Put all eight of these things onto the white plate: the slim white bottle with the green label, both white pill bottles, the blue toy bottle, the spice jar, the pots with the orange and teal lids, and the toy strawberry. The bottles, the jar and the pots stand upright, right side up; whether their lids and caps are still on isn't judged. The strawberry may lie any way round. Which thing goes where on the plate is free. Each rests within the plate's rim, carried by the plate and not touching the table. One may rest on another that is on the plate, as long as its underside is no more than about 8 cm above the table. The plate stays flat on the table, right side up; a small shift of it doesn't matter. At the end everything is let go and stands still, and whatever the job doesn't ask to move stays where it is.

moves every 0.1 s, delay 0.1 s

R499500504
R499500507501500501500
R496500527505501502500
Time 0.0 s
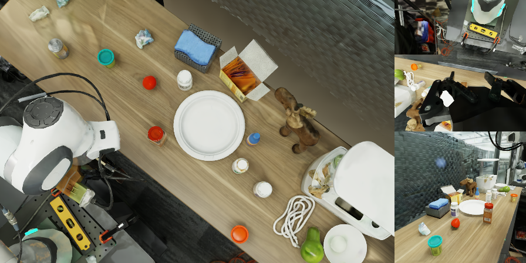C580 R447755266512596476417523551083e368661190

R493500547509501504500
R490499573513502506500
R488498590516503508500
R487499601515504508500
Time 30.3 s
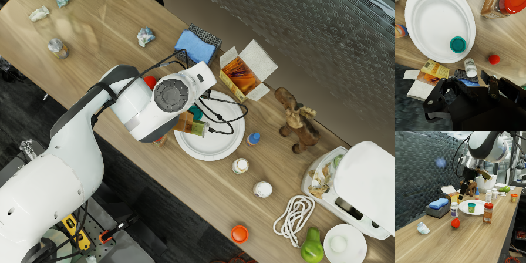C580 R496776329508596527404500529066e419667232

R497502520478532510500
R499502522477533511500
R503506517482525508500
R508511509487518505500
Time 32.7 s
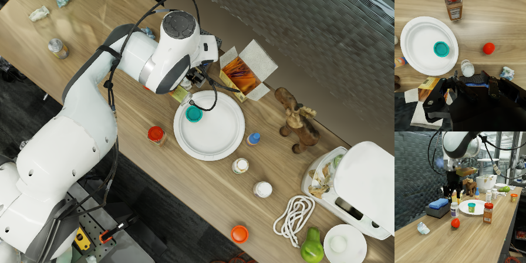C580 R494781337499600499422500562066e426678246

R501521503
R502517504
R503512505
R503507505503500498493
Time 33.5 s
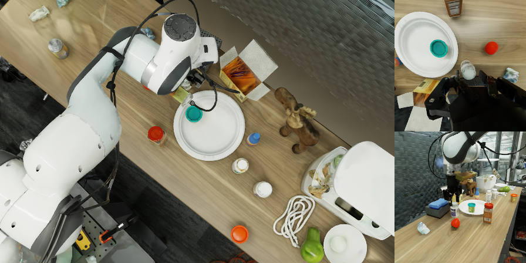C580 R495786338500600499422500562053e427679247

R499503499
R499502499500500500460
R499501499500500500460
R500499499500500500460
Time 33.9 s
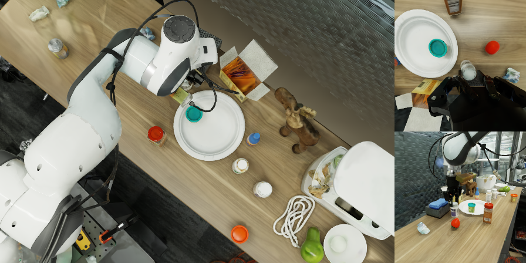C580 R495787338500600500422500562043e427679248

R500499499500500500461
R500499499500500500461
R500499499500500500461
R500494499
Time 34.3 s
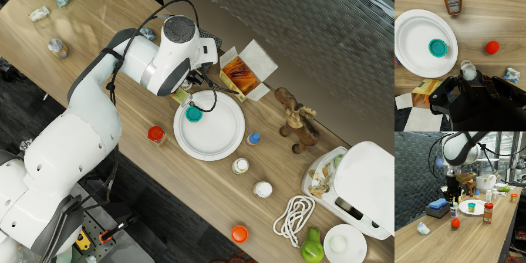C580 R495787338500600500422500562039e427679247

R500490499
R501469498
R503449496
R515432485
R525424473
R541439458
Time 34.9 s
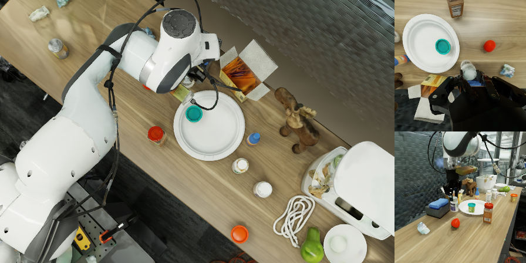C580 R498773336502600500423502563039e426676244

R553458447500499503490
R550485450500498504490
R542505458500498505490
R523527476500497505490
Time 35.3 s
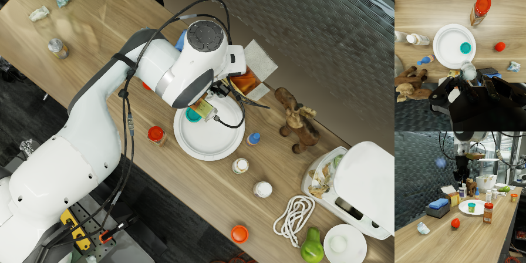C580 R513763322504600499423503564039e426674239

R508542492501497505490
R496550501502497504490
R490553503502497503490
R490539502502498503490
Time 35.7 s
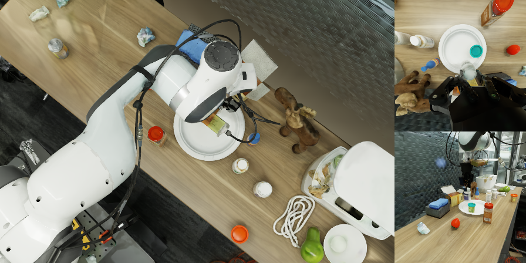C580 R517777316502600498423503564039e430676239

R492524502502498502490
R495509504502498502490
R497500504503498501490
R498497505503498501490
